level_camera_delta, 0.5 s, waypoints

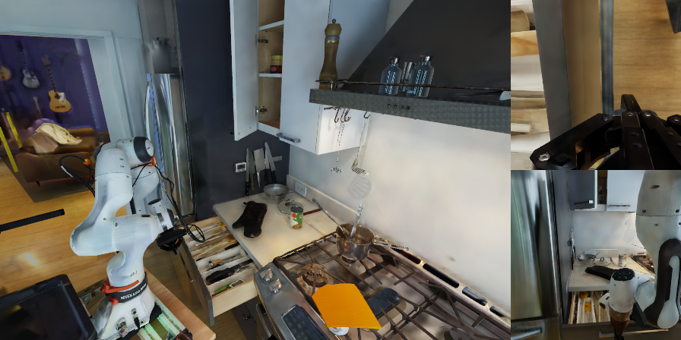R -451 943 1094, 17 98 6, -88 18 -44, 0. Camera 867, 0 38 93, 100 0 0

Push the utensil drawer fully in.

R643519590515508473501
